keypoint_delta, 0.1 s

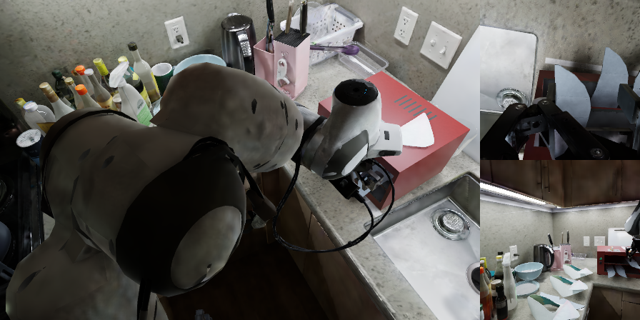R 230 701 465, 20 97 13, -56 1 83, 65. Camera 862, -8 79 61, 99 10 0

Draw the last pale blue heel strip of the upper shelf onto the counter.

R513502501507498500499499505
